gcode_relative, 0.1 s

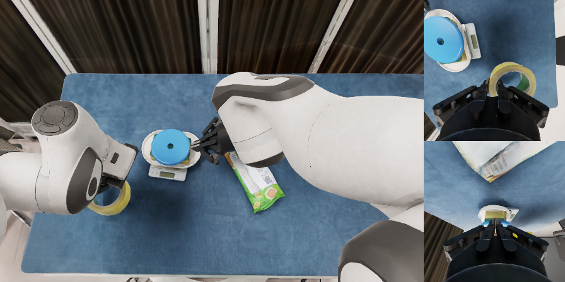R 500 34 73, 6 69 -72, -100 7 -1, 1. L 408 241 86, 2 1 -100, -96 28 -1, 17. Camera 184 -13 848, 39 1 -92, 3 -100 0

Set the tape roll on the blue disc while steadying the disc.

T1 G91 G1 X0.4 Y-0.2 Z0.0 A0.0 B0.0 C0.0 S0.5
T2 G91 G1 X5.8 Y-6.0 Z3.2 A0.0 B0.0 C-0.4 S0.2
